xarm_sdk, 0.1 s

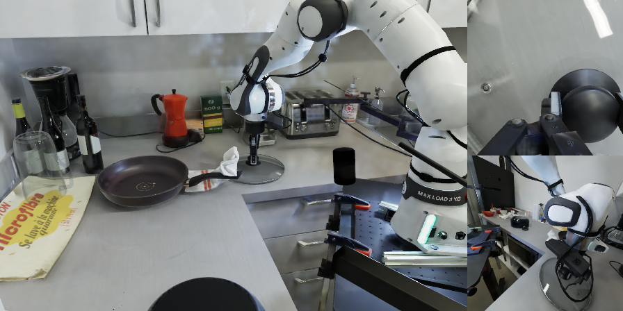R 519 -391 48, 0 1 -100, -17 99 1, 46. Camera 225 808 631, 27 -87 -42, -95 -30 0
arm.set_servo_cartesian([518.6, -390.8, 47.9, 179.7, 0.1, -170.3])
arm.set_gripper_position(440)

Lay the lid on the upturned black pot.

arm.set_servo_cartesian([517.8, -390.2, 92.4, 179.7, 0.0, -170.3])
arm.set_gripper_position(60)
